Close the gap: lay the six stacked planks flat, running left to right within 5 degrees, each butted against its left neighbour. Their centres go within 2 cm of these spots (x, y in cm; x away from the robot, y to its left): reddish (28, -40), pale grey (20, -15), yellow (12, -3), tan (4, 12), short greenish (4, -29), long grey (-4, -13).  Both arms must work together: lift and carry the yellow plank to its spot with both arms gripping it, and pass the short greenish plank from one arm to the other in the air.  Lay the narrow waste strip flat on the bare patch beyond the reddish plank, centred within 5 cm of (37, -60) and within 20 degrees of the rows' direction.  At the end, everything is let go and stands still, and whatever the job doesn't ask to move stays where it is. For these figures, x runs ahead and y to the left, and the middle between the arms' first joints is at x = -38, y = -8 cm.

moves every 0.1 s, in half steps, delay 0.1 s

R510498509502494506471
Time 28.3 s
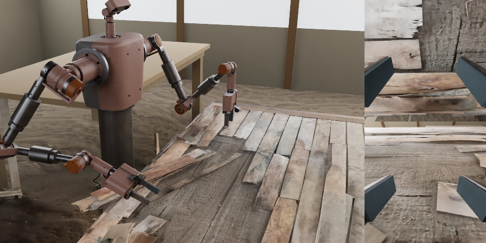C520 R475703595587539470467500406078e330674633 L561699781497600499465498406078e508679809

R523490522504488511471
R539482531504482518487
R548478540506478521500
R552474545506474523500
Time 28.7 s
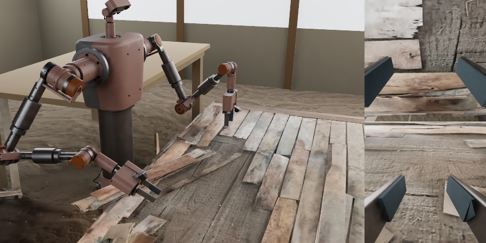C520 R481703600583552480477500403051e339679624 L561699781497600499465498406078e508679809

R554474544505472526500
R554474544503472527500e641550432
R555474546501474525500e654542445
R554478551501474525500
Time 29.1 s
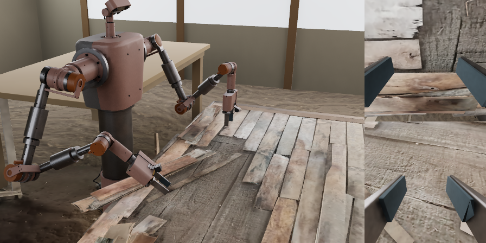C520 R489700607575566495494500400050e360687611 L561699781497600499465498406078e508679809

R552482551499472526500
R550486556498472524500
R547490560496472525500
R542496564494472525500
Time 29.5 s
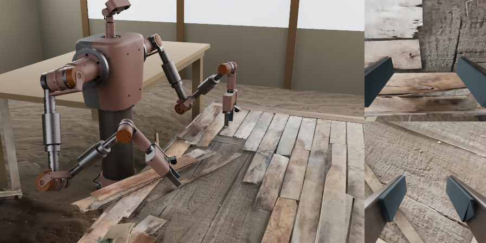C520 R499698618560580508512500401050e391691604 L561699781497600499465498406078e508679809

R541500566494472524500
R526498542497484514500
R524502542497484514500
R526510554492478520500
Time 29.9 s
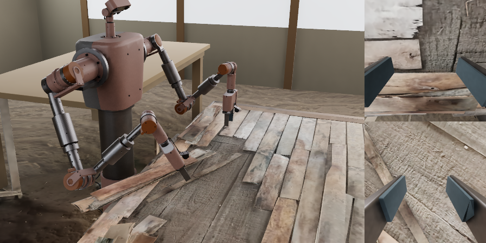C520 R505699629545588514528501404050e413688604 L561699781497600499465498406078e508679809

R521504548495482515500
R519508548494484513500
R521516558491480516500
R521510552492482513500
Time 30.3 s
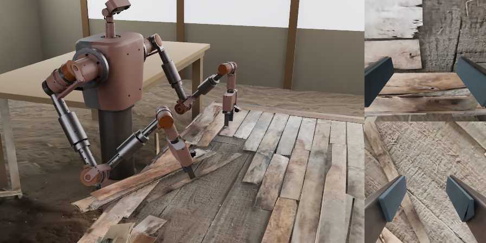C520 R510702641531594515542501409050e427684608 L561699781497600499465498406078e508679809

R518512551492482513500
R519518559491478516500
R516516556492480513500
R516516556490482512500
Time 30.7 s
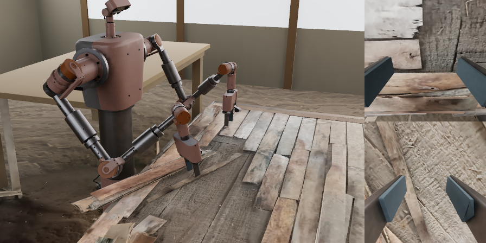C520 R514706652519597514554501416050e439680615 L561699781497600499465498406078e508679809

R518520562488480515500
R516518558490480512500
R516514550489484510500
R514512544491486510500
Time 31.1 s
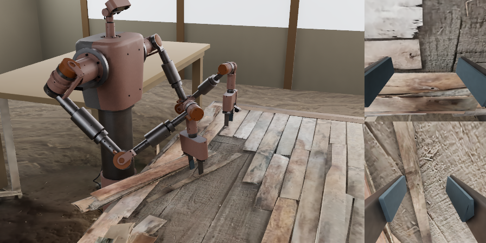C520 R517710662510599509564501423050e447676621 L561699781497600499465498406078e508679809

R512510540493486509500
R509508531494490506500e532474512
R507506521495494504500e524478502
R507504514494494502500
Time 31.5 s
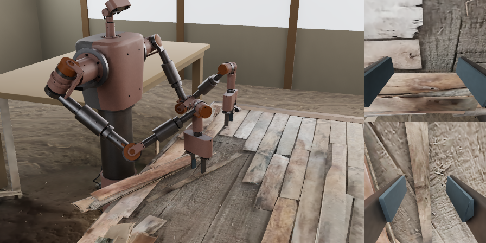C520 R519712669503600505570501428050e453672626 L561699781497600499465498406078e508679809

R505504513494494502500
R504502516497494503500
R504502511497496503500
R506502511496496501500
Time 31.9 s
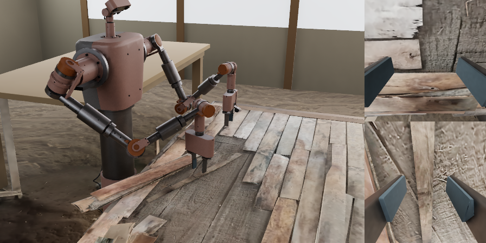C520 R520714672501600502573501431050e456669628 L561699781497600499465498406078e508679809

R504502511496496501500e515486499
R503500509496496501500e514486497
R501498504
hold
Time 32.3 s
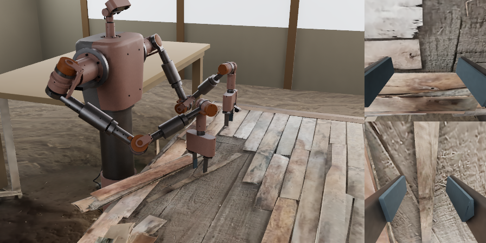C520 R520714674499600500574500433050e458667629 L561699781497600499465498406078e508679809

hold
hold
R502506499e499502498
R502520499e496506499
R499522498e494506500
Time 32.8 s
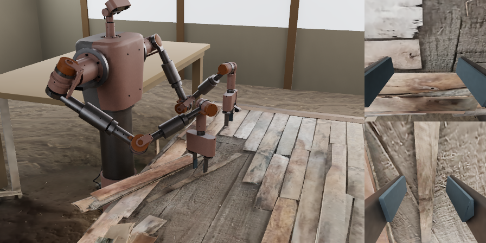C520 R521715674500600500575500433050e458667629 L561699781497600499465498406078e508679809

R499512498e496504499
hold
hold
hold
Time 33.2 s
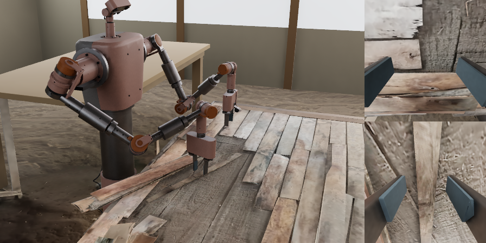C520 R521717675500600500575500434050e458668630 L561699781497600499465498406078e508679809

hold
R501500497
R503500497
R504506499
R501512497
R499514498
R500514500
R500510500
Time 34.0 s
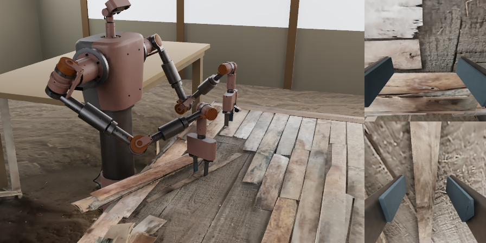C520 R521719674500600500575500434050e457668629 L561699781497600499465498406078e508679809

R500506500e505494490
Re505494490
hold
R499500498500500500460
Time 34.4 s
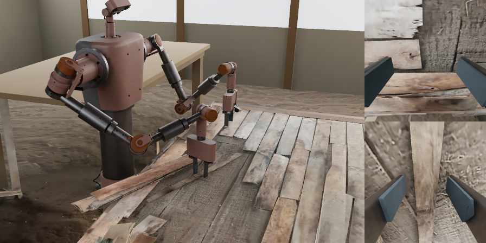C520 R521720674500600500575500434050e457668628 L561699781497600499465498406078e508679809

R499500498500500500460
R499500498500500500469
R500500500500500500477
R500500500500500500477
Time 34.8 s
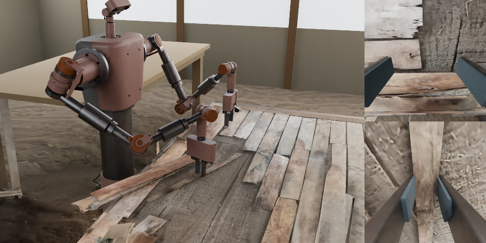C520 R521721674500600500575500434024e458668628 L561699781497600499465498406078e508679809

R500500500500500500477
R501476497
R501454496
R509442465497496499490
R516438437497494497490
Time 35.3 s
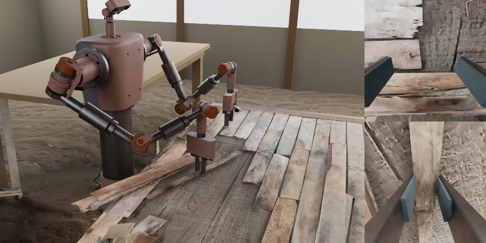C520 R521715673499600499575500434024e459666627 L561699781497600499465498406078e508679809

R522436413496496495490
R522436407497494492490
R522438407497494492490
R521440410496494495490
